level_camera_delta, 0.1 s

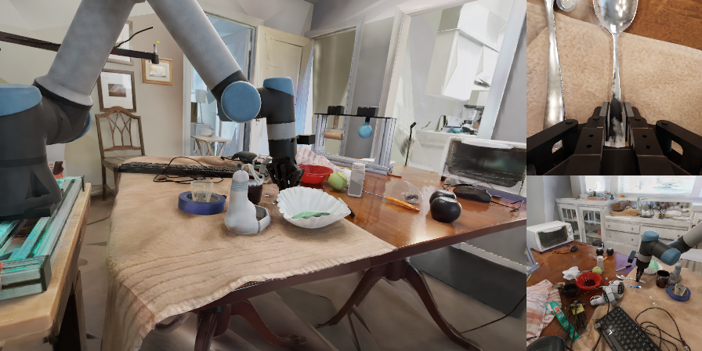R 79 212 701, 16 99 2, 61 -8 -79, 13. Camera 237, 2 23 97, 100 -8 0

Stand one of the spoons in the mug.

R500489500500500500487
